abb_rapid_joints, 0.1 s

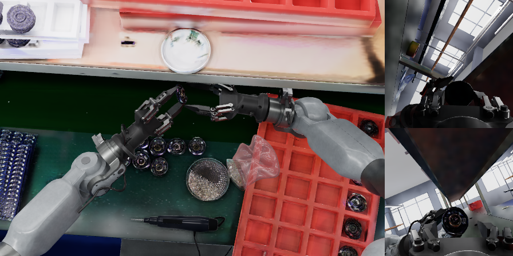R joints -2 56 -73 58 104 22 -70, 516 49 239, 4 98 17, 93 2 -37, 72. L joints 52 -45 11 -91 -147 24 22, 513 71 243, 70 -70 16, 21 41 89, 50. Camera 113 15 1324, 28 2 -96, 7 -100 0
T_ROB_R: MoveAbsJ [-1.7,55.9,-72.9,57.6,104.1,22.3,-69.9], vmax, fine, tool0;
T_ROB_R: g_MoveTo 72.5;
T_ROB_L: MoveAbsJ [52.3,-45.4,11.4,-91.3,-147.5,24.1,21.6], vmax, fine, tool0;
T_ROB_L: g_MoveTo 50.3;

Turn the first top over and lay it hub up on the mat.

T_ROB_R: MoveAbsJ [-1.1,56.6,-73.0,58.6,103.6,22.3,-68.4], vmax, fine, tool0;
T_ROB_R: g_MoveTo 71.1;
T_ROB_L: g_MoveTo 7.7;
